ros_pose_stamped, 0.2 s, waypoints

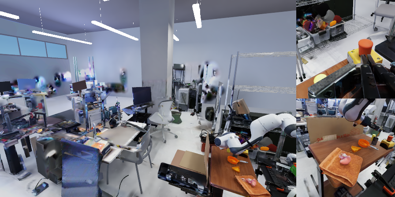R 543 -134 132, -53 -77 -36, -83 56 1, 4. Camera 747 1379 888, 46 -86 -22, -88 -47 0
pose: {position: {x: 0.5434, y: -0.1339, z: 0.1317}, orientation: {x: 0.389, y: -0.728, z: 0.259, w: 0.501}}
gripper: {position: 0.0045}

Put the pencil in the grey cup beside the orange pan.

pose: {position: {x: 0.5506, y: -0.1368, z: 0.1090}, orientation: {x: 0.382, y: -0.724, z: 0.263, w: 0.512}}
gripper: {position: 0.0005}
